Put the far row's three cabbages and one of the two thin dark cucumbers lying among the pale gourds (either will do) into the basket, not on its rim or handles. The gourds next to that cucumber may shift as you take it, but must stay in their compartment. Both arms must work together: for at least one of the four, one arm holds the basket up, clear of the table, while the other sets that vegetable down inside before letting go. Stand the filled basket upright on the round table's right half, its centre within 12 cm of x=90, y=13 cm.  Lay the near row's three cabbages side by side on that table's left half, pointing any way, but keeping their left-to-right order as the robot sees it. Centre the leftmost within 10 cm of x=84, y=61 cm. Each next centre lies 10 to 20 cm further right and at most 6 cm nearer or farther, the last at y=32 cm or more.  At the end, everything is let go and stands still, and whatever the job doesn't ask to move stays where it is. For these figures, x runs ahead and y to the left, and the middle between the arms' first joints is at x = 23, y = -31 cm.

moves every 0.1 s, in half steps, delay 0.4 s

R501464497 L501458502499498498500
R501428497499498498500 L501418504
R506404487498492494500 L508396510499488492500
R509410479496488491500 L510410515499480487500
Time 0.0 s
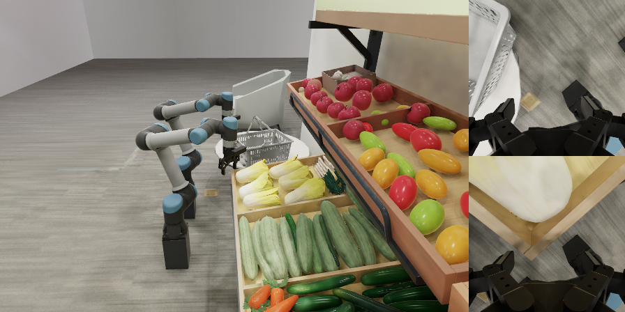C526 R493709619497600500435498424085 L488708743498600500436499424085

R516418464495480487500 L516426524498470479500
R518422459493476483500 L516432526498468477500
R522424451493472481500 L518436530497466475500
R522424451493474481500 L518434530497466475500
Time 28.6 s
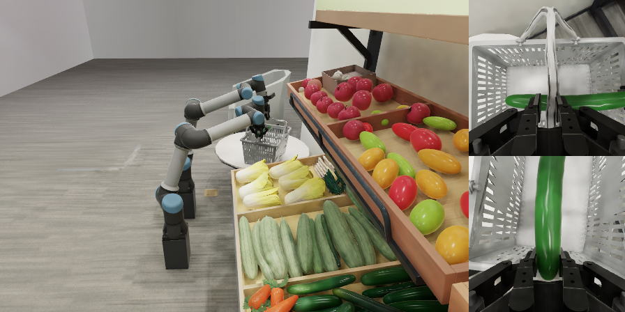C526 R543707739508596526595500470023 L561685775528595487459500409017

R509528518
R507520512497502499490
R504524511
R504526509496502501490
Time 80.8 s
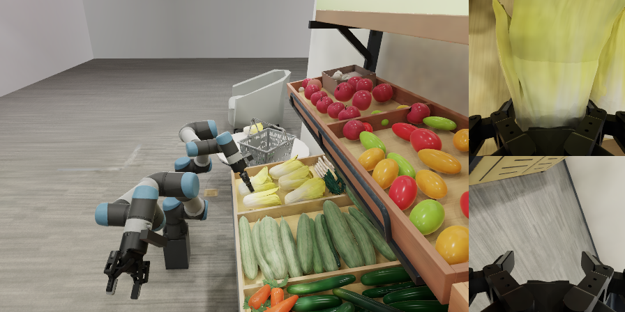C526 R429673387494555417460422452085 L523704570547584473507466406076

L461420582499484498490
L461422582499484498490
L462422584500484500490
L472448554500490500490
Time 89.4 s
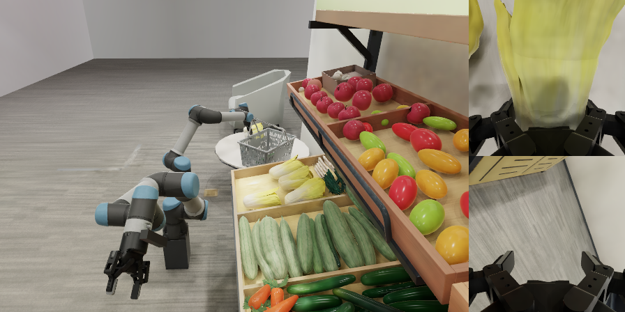C526 R429673387494555417460422452085 L538769885526595483512479403076

L500510500
L499508498
L499508498
L499510498
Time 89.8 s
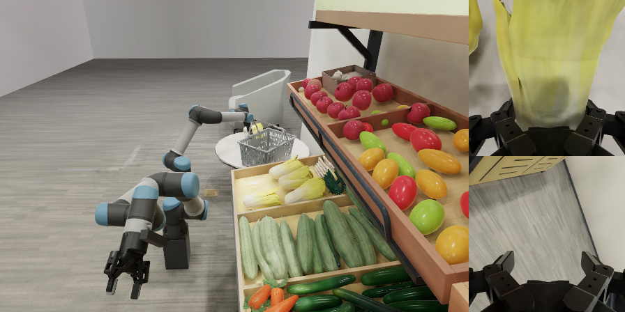C526 R429673387494555417460422452085 L538770885526595483512479403076

L500510500
L500510500
L499512498
L499512498
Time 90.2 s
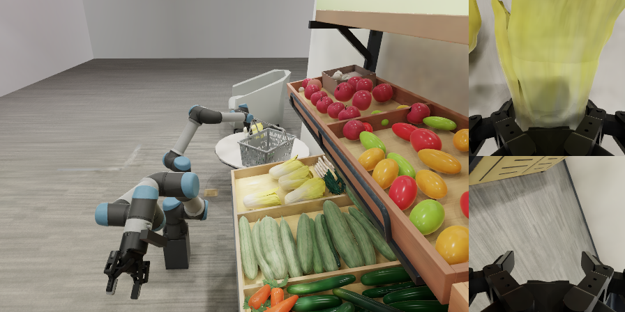C526 R429673387494555417460422452085 L538771885526595483512479403075

L499514498
L499514498
L499514498
L499514498
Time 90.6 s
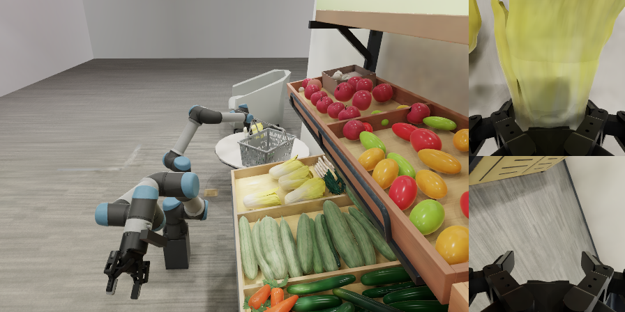C526 R429673387494555417460422452085 L539771886527595483512479403075

L500500500500500500490
hold
hold
hold
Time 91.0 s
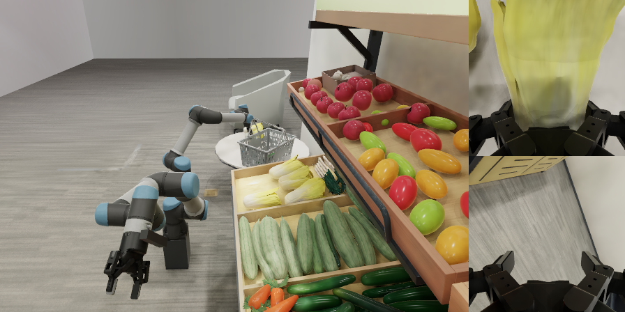C526 R429673387494555417460422452085 L539771886527595483512479403075

hold
L500502500500500500514
L500502500500500500510
L500502500500500500510
L500500500500500500507
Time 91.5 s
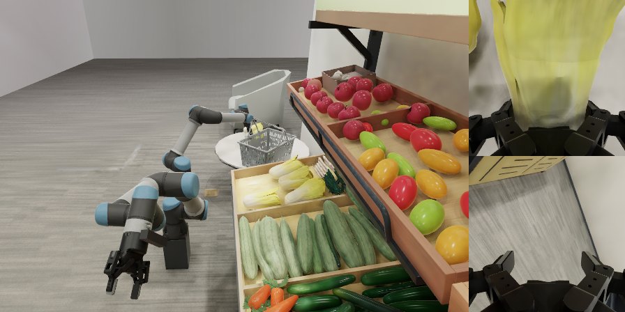C526 R429673387494555417460422452085 L539771886527595483512479403075

hold
hold
hold
hold
